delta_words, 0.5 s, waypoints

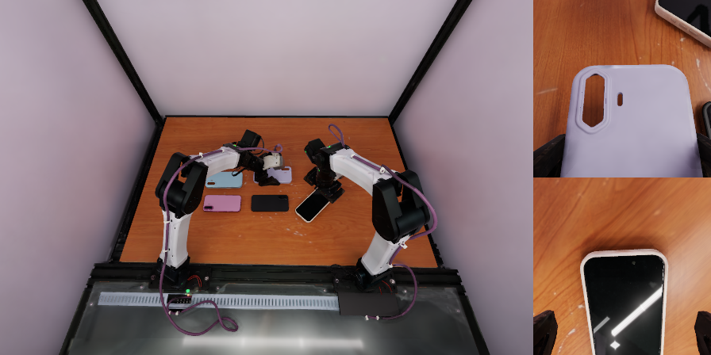R 197 788 418, 11 99 5, 66 -3 -75, 89. L 28 797 501, 73 68 2, -1 5 -100, 75. Camera 851, -1 85 52, 100 2 0

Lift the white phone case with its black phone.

R right 4 down 4 away 6 tipaway 4 ccw 2 tipright 2 open 1 L left 8 down 34 tipnear 3 cw 1 tipleft 2 close 41
